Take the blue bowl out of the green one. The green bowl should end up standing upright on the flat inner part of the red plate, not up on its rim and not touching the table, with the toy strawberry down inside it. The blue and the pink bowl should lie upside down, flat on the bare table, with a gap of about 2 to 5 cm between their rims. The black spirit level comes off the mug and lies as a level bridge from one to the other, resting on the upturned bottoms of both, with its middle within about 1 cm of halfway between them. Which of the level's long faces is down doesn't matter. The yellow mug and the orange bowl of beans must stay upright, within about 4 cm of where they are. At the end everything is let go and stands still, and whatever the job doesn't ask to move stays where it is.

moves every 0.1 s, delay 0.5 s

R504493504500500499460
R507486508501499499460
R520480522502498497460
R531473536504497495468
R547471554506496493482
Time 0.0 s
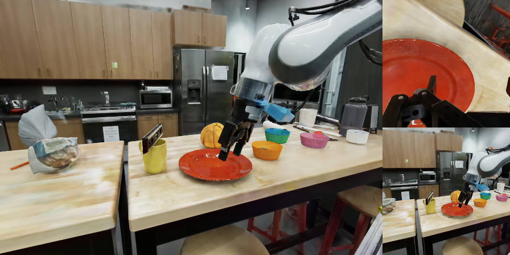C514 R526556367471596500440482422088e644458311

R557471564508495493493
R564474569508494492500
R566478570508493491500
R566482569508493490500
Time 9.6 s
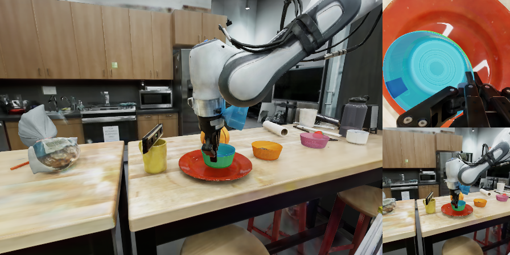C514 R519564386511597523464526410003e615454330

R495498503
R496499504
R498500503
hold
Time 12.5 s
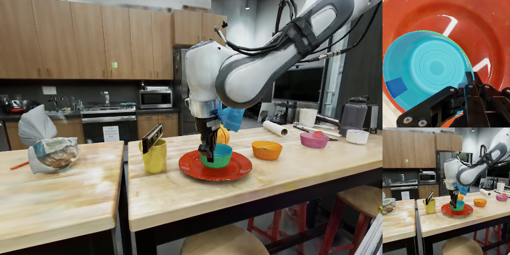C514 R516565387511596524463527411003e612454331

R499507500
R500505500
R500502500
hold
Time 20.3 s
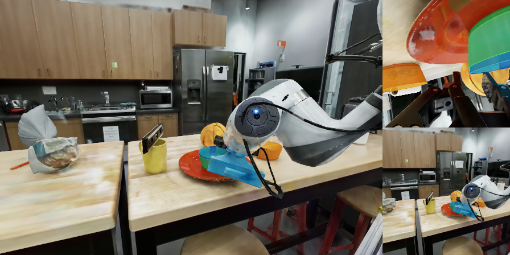C514 R536560398509550586406476524034e617460298

hold
hold
R500498500
hold
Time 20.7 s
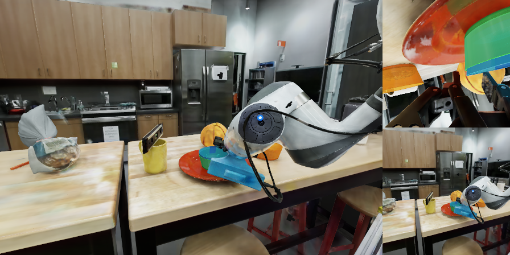C514 R536560398507548587406474522034e617460297

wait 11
R501497500
R501496500
R501496500
R501497500
R501498500
hold
hold
hold
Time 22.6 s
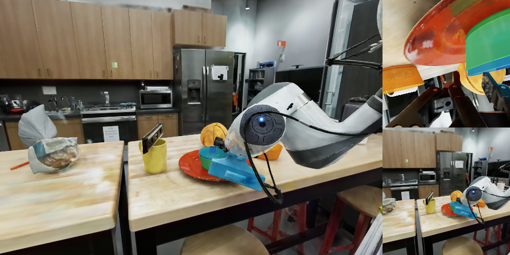C514 R536560398507548587406474522034e617460297

hold
R502501499
R502501499
R502501499
R502501499
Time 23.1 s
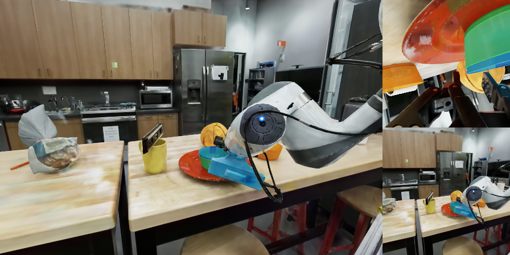C514 R536560398507548588406473522034e617460297

hold
hold
hold
hold
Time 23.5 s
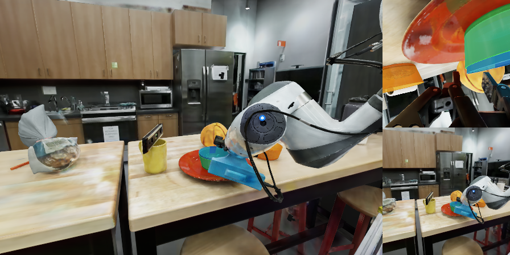C514 R536560398507548588406473521034e617460297

hold
R500500500499500499466
R500501500499500500466
R500501500499501500467
R500501499499501500481
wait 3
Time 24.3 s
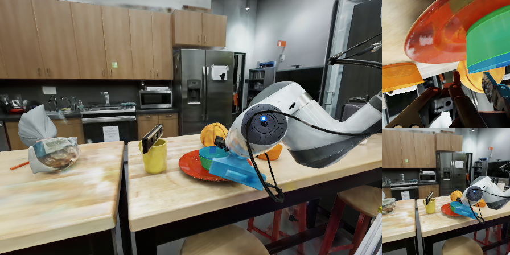C514 R536560398506548588406474521019e617460296

hold
hold
hold
hold
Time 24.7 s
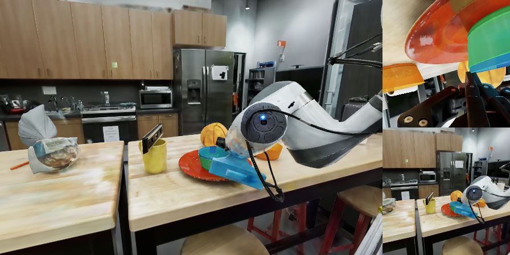C514 R536560398507548587406474522001e618460296

hold
R499490500
R499481500
R500464505499500504499
R501449510499500508499
R505442523496502520499
R507440533493503530499
R512448542489504538499
R518459546486506542499
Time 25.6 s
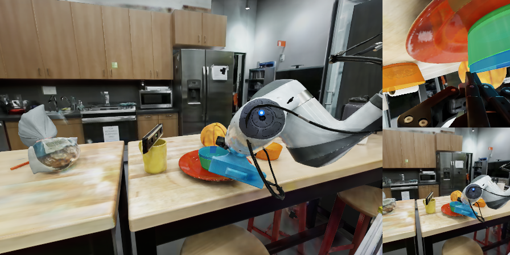C514 R536558398508551586406475523001e620461295

R520471547482507542499
R519480545480508542499
R516487544478508541499
R513493544476509540499
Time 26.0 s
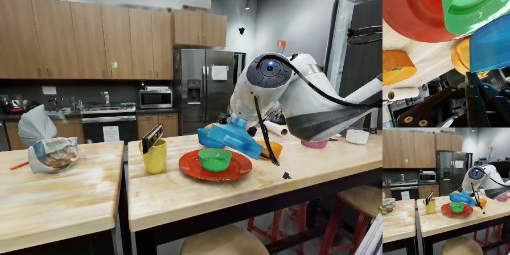C514 R536540406496558582416454529001e629462293

R509502545472508538499
R505508547470508537499
R503512550469507536499
R501512553469508534499
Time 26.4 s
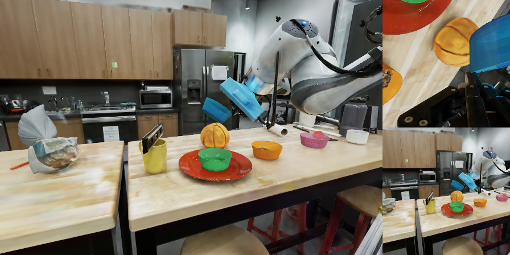C514 R541529419477564573441431542001e636461296

R501513555468508532499
R502513556467508531499
R504515555466507530499
R505515551465506530499
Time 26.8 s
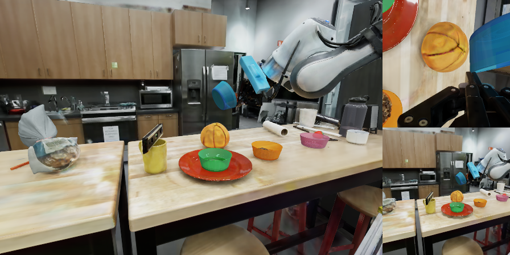C514 R548524433450566556482429568001e651460313

R506518546464504531500
R508521544464503532499
R508534541466502531499
R507545540468501529500
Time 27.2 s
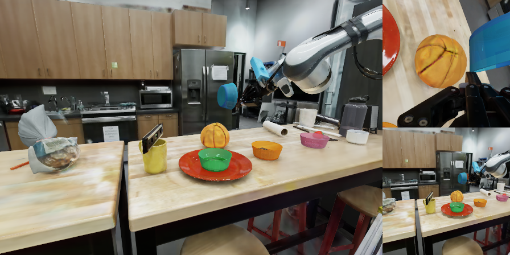C514 R550529449432561540511455588001e664465338

R504552531476500523500
R501553525483499518499
R499542518491500512499
R500530514496500508500
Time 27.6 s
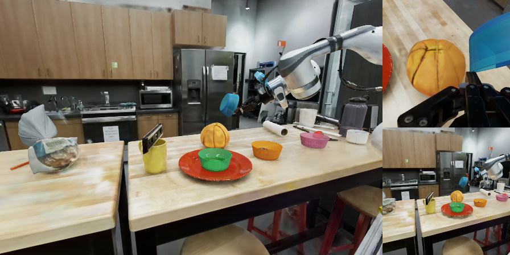C514 R554539463418551524525496597001e671476358

R501517512500501505499
R504510512502501502499
R505501513503502501499
R506498513502502500499
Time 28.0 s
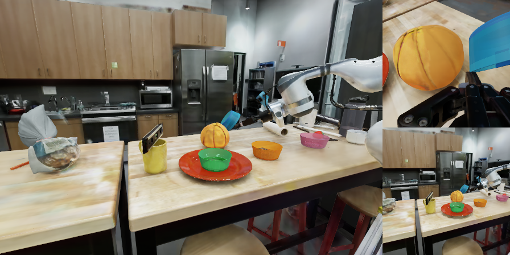C514 R555560469409540513523523594001e677492373

R506496512502502499499
R506495512503502499499
R506495512503502499499
R506495513503502499499
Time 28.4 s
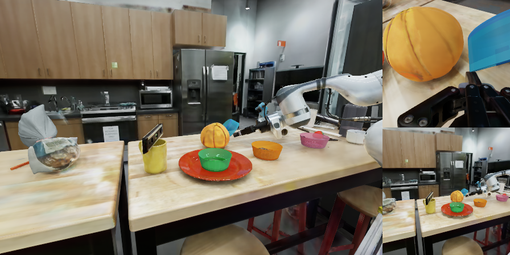C514 R554567469407536511521527594001e679500377

R505495511502502499499
R504495508
R502497504
R500498501
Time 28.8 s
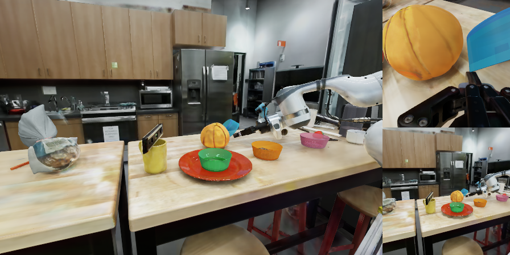C514 R554568469407536511521527594001e679500378

hold
R499499499
R500499498
hold
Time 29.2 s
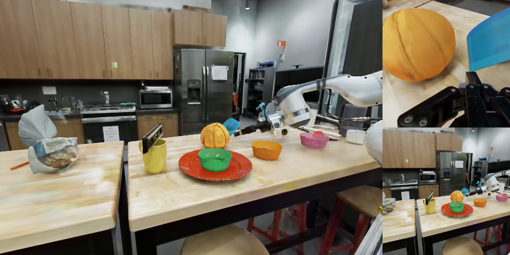C514 R555567472408536513523525594001e679500378

hold
hold
hold
hold
R501503499
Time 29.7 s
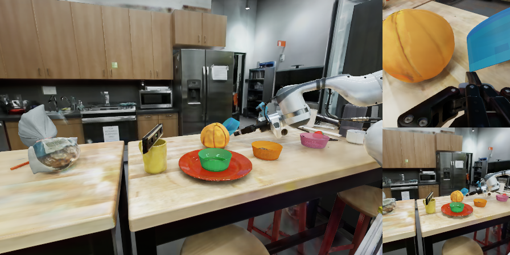C514 R555566472408536513523524594001e679500378

R501506499
R501506499499500500540
R501506499499500500540
R500505498499500500540
R500505498499500501538
R500505498499500501526
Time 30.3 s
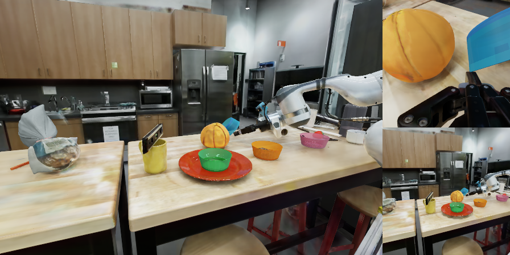C514 R555566472408536513523524594001e679500378

R500505498499500501513
R499503498
R499501499
hold
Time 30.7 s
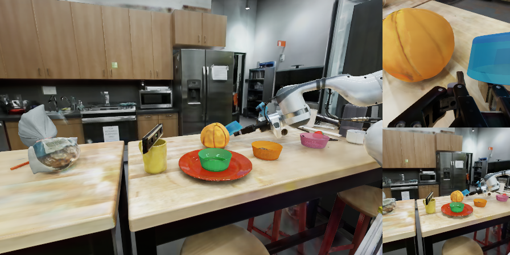C514 R555567472408537513523524594037e679500378

hold
hold
hold
hold
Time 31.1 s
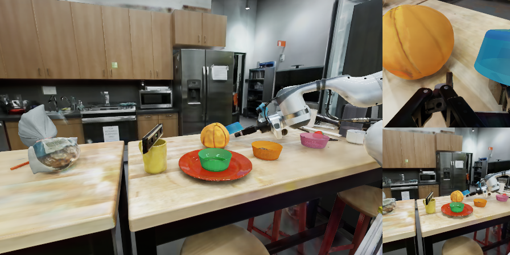C514 R555568472408537513523525594050e679501378

hold
R503502500505498496500
R507504499509496494500
R513508498514493489500
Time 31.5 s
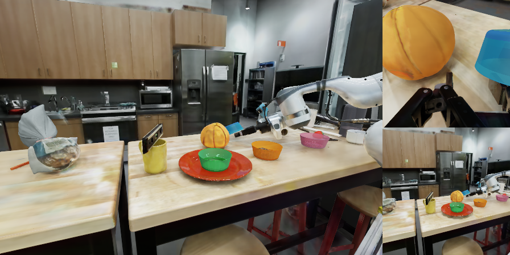C514 R555568471408536513523525594050e680502378

R520512497518491485500
R526514496517492484500
R531515494514493484500
R535512491509495486500
R538510488505496488500
R541505487502496491500
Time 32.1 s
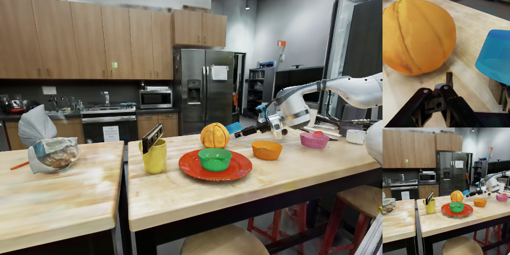C514 R556569472409539512519514597050e680501378

R543501486501497492500
R538482487501497492500
R531465486502498491500
R533459480504498479484
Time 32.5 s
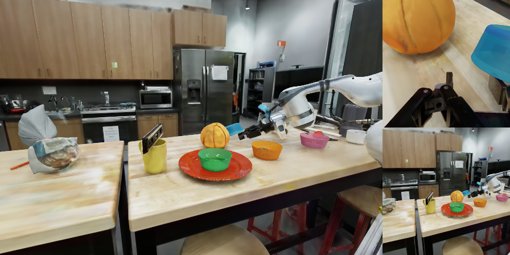C514 R563571472412545514517502599050e681499374

R538463474505500467484
R546478467505501454484
R552494462504503445500
R557511460502504440500
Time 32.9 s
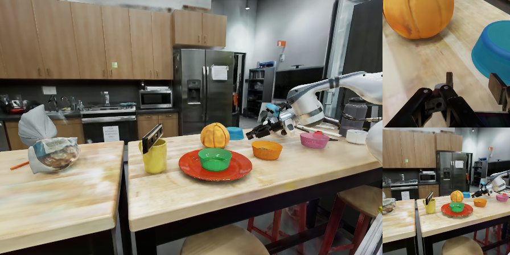C514 R573566472412545514516501599050e683493366

R561522461501506439500
R563529464500506441500
R564528468500506445500
R563523470500506448500
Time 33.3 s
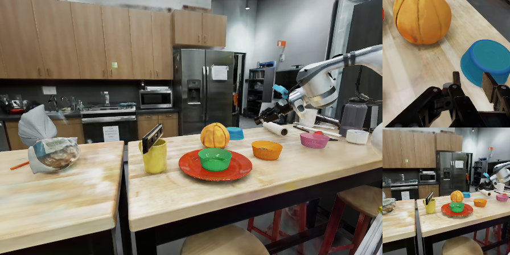C514 R583546468425562521514483598034e675477350

R562518470500505451500
R560517470500505452500
R558516470500505453500
R558517468499505453500
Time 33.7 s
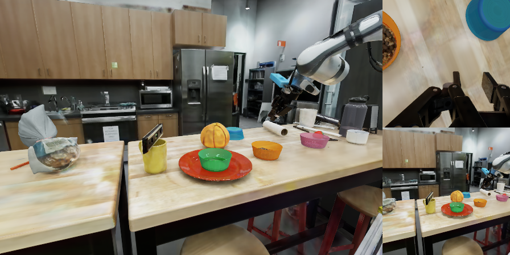C514 R599544458472591532504468595034e656460329

R558517467499506453500
R558519467499506455500
R557521468499506457500
R551527473498505463500
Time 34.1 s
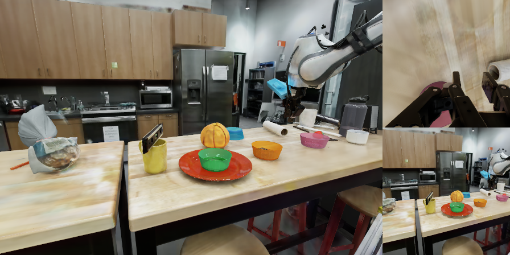C514 R617544452520590539490462592034e645457319

R545531477497505468500
R533534484496505478500
R525536490495505485500
R516531494494504491500
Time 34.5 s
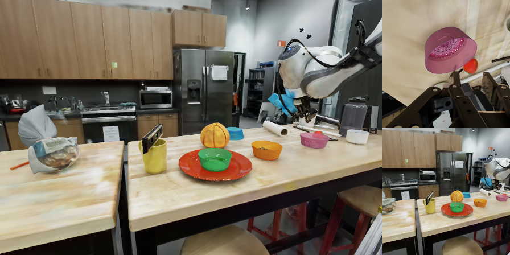C514 R632543445560568542476464590034e639456316

R512525496494504494500
R509521495494504495500
R508519495495504496500
R507519495495504496500
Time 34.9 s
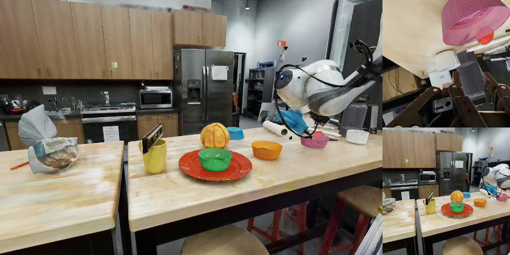C514 R642546441575550543470468590034e636455316

R508519495495504496500
R506518496495504496500
R504516497496503497500
R501512499497502499500
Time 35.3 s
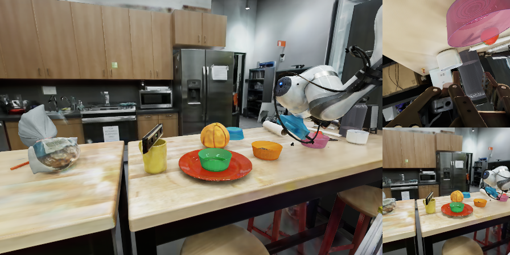C514 R643548441576549543469469590034e634455319

R500506500
hold
R499497501
R499497499
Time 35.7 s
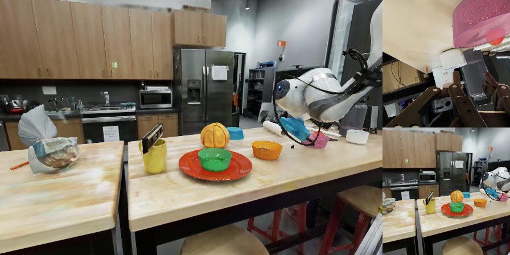C514 R645551439578548540471472591034e633454321

R499498498
R500500497
R500500496
R500500497
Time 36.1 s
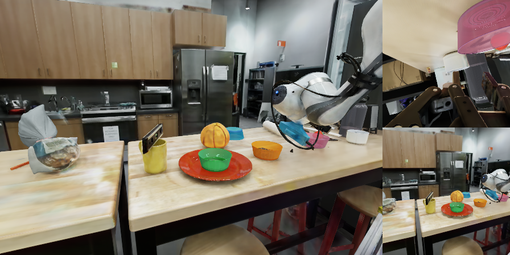C514 R645553440580547538471474592034e631454324

R500500497
R500499498
R500499498
R500498499
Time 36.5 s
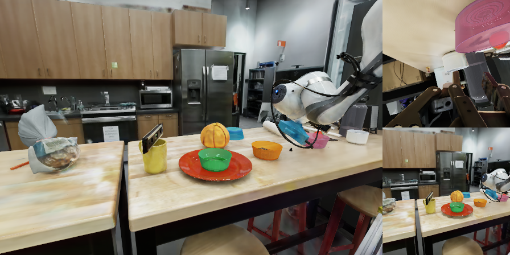C514 R645553440579547538472473592034e631454324

R500498499
R500498499
R500498499
R500498499
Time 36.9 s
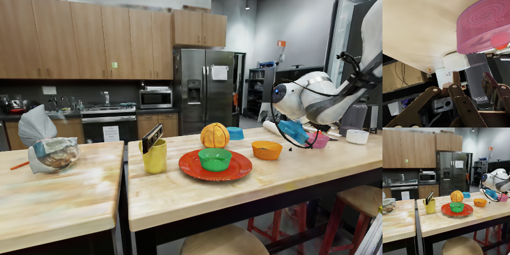C514 R645553440579548537472474592034e631454324

hold
hold
hold
R500502498
R500502498
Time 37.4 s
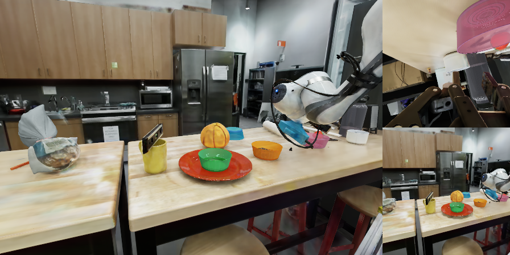C514 R645553440579548537472474592034e631454324

R500502498
R508507501
R515511503
R522521506
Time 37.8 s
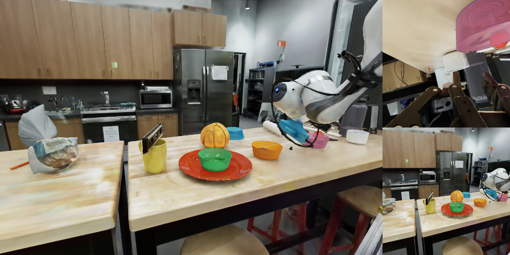C514 R645552440579548538472474592034e632454323

R526530510
R521532512
R515534512502498498500
R507527513502498497500
R503519513502498497500
R501512513503499497500
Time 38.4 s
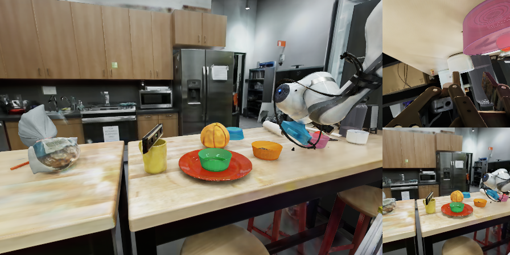C514 R649555439579550536474475593034e632454324

R501508514503499498500
R501506514504499498500
R501506514504499498500
R501506513503499498500
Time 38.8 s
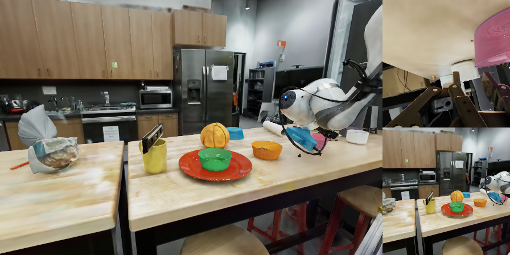C514 R653562438578551536473476593034e631454326

R502506510
R502505507
R502502504
hold
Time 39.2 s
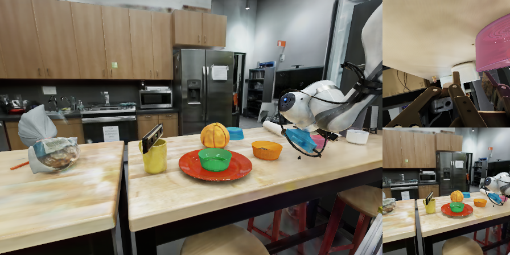C514 R653563439579550537472475593034e630454329

R500498499
R500497498
R500498497
R500498497
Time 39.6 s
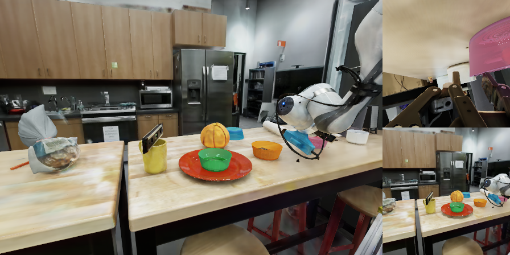C514 R653565442579548538472475592034e629454332

R500498497
R500498497
R500498497
R500498497
R500498497
R499498497
R499498497
R500499497
R500499497
R500500498
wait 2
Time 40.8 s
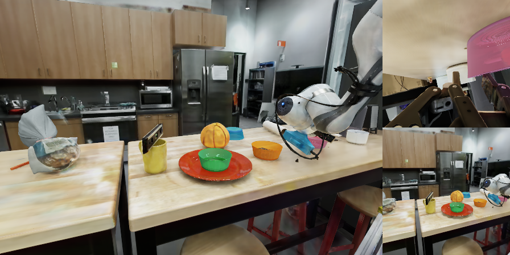C514 R653564442579548538472474592034e628454333

hold
hold
R500500501499500500466
R500500501499500500466
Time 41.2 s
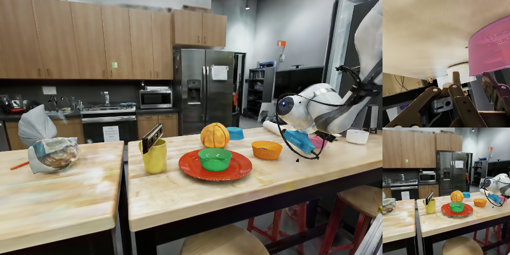C514 R653564442579548538472474592034e629454332

R500500501499500500466
R500500501499500500481
hold
hold
hold
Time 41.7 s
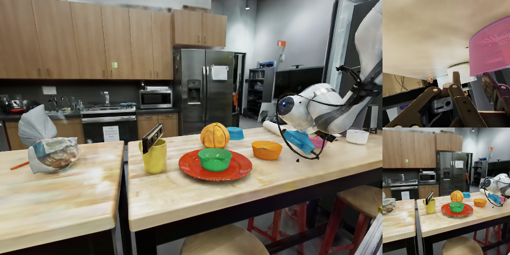C514 R653564441579548538472474592019e629454332

hold
hold
hold
hold
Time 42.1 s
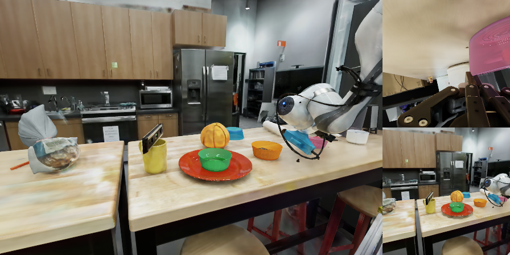C514 R653564442579548538471474592001e629454332

hold
R499491500
R498482500
R491471500497500508499
R484462499494501516499
R472460499490501527499
R464461500487501535499
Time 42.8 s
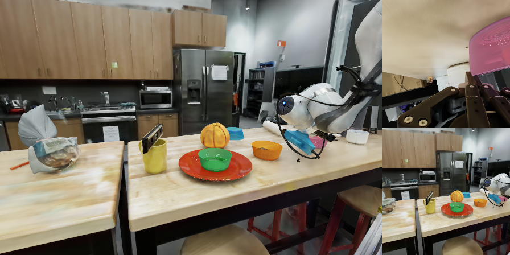C514 R653564442579548538471475592001e629454331

R457469500485500540499
R454478501484500542499
R452487502483500542499
R451494504482500542499
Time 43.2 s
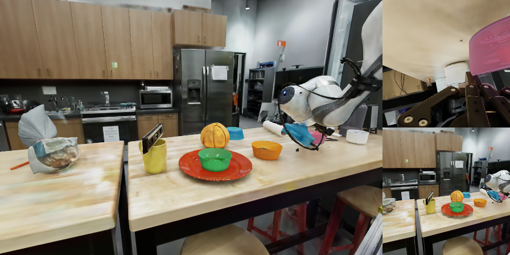C514 R650557443573559534474478594001e633454325

R451498504480501541499
R451500503479501540499
R451502505478501539499
R450505508477500538499
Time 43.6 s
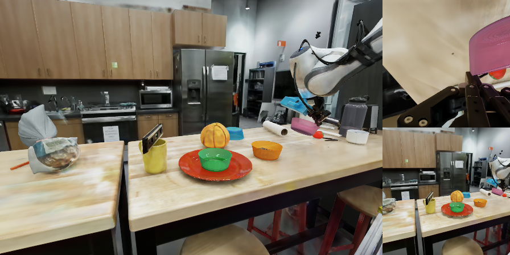C514 R638547443539589522482484597001e640456317

R450508509477500538499
R450511511476499537499
R451514512476499536499
R452516513477499536499
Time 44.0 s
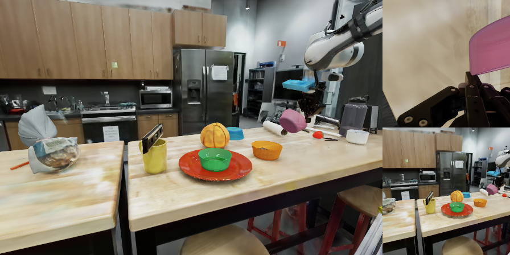C514 R625545443493600506486493599001e644456322

R452522515477498535499
R453529515477498535499
R459541515479497530499
R465551514481497526499
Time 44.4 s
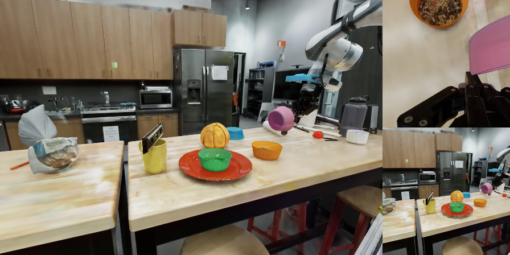C514 R611545442449585487484506599001e639456336

R475554511485497517499
R482549507488497511499
R488537505491498505499
R491525504493499503499
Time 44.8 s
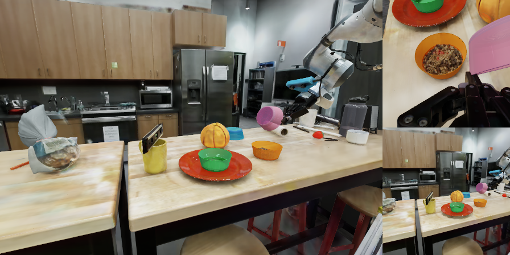C514 R597547444420554473478515596001e624460357

R492512503494499502499
R493506502494500502499
R493503501494500502499
R493504500494500502499
